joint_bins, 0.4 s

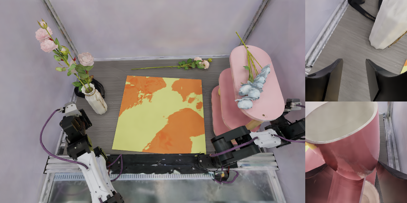R joints -75 66 37 9 -83 -7, 225 -489 228, 99 14 -4, 13 -96 -23, 74. L joints 31 21 28 -32 5 2, 191 402 171, 82 38 -43, 42 -91 0, 40. Camera -156 13 955, 49 2 -87, -1 -100 -3

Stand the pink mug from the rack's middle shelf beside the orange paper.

122 124 125 132 128 134 102 128 128 128 128 128 128 119
